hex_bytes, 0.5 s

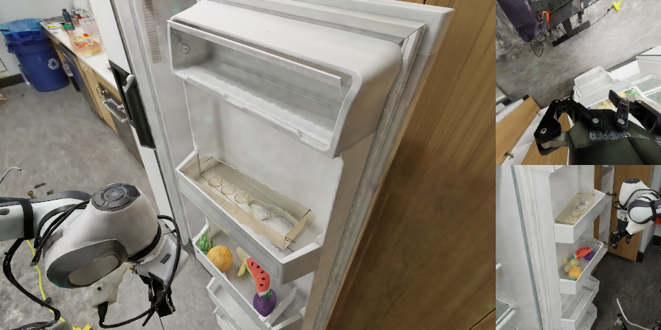R -208 670 316, 4 100 0, -25 0 97, 81. Camera 915, -2 65 76, 100 3 0

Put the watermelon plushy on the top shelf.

5FD89792070B74CC62259
